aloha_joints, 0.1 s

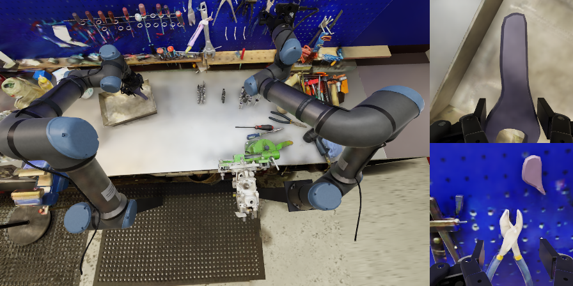R joints -61 -118 -89 14 63 8, 825 -351 409, 98 2 -21, 1 -100 -5, 61. L joints -92 -124 -86 -60 90 133, 675 372 63, 0 0 -100, -70 71 1, 55. Camera 68 -29 995, 26 -4 -96, -8 -100 2
[-1.598, -2.171, -1.504, -1.039, 1.571, 2.324, 0.63, -1.065, -2.067, -1.559, 0.252, 1.102, 0.142, 0.69]

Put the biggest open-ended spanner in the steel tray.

[-1.598, -2.212, -1.537, -0.965, 1.571, 2.330, 0.17, -1.082, -2.120, -1.490, 0.238, 1.120, 0.136, 0.69]
